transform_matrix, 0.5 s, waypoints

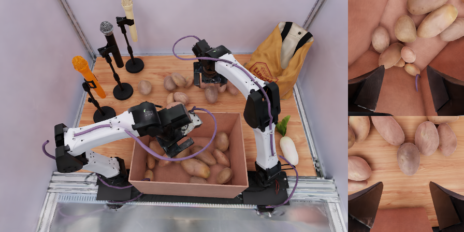R 407 -95 142, 42 -10 -90, -2 -100 10, 91. L 85 74 202, 17 -29 -94, -86 -51 0, 80. Camera -200 15 947, 48 6 -88, 3 -100 -5
right matrix: 0.908 -0.021 0.418 0.407 0.022 -0.995 -0.097 -0.095 0.418 0.097 -0.903 0.142; gripper: 0.091
left matrix: 0.477 -0.862 0.171 0.085 -0.813 -0.507 -0.287 0.074 0.334 -0.002 -0.943 0.202; gripper: 0.080

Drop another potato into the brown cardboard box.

right matrix: 0.911 -0.032 0.412 0.425 0.013 -0.994 -0.107 -0.111 0.413 0.103 -0.905 0.043
left matrix: 0.477 -0.862 0.173 0.086 -0.811 -0.507 -0.292 0.073 0.339 0.000 -0.941 0.204
